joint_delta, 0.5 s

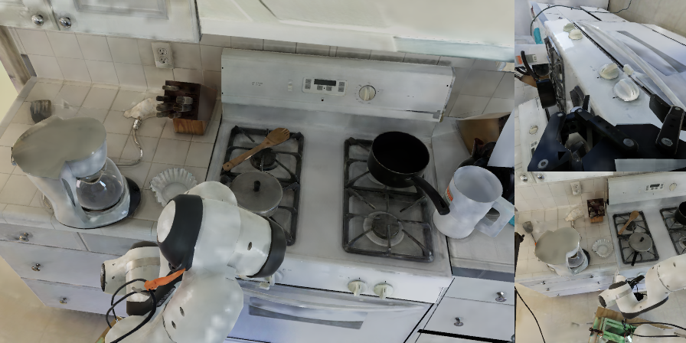R joints -31 34 68 -160 -103 91 80, 360 76 11, 64 -57 -50, -36 36 -86, 87. Camera -83 -271 1201, 53 30 -79, 51 -86 1

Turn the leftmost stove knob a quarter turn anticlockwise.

R499490500497502507506501
